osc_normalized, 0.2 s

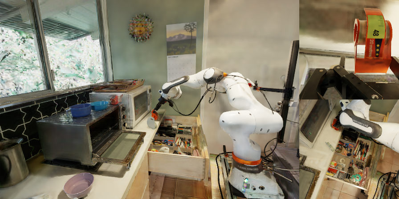R 643 -490 317, 60 14 -79, -22 98 1, 76. Camera 198 756 737, 35 -91 -22, -93 -35 -4

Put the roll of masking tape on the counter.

[-0.092, -0.005, 0.104, 0.006, 0.005, -0.014, -0.73]
